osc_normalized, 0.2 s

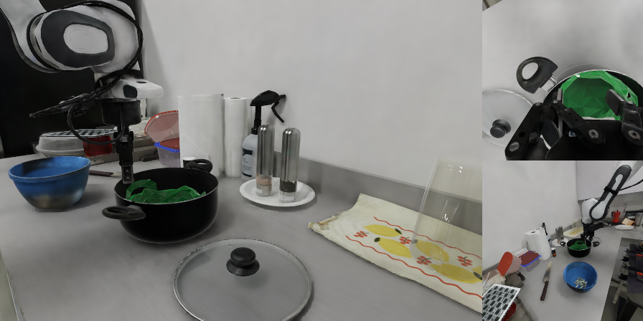R 497 10 145, -2 -2 -100, 40 92 -2, 70. Camera 239 -596 368, 68 68 -29, 71 -70 2

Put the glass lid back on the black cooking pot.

[0.039, -0.170, -0.001, 0.002, -0.003, 0.068, -0.59]
